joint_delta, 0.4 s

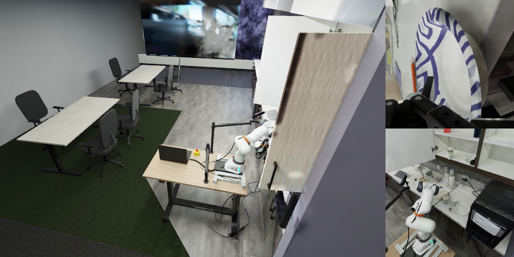R joints 25 51 34 -126 -146 113 59, 375 497 8, 80 38 -47, -42 -21 -88, 88. Camera -116 -1711 1646, -20 82 -54, 97 24 0

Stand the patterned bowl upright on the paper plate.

R500500500500500500500458
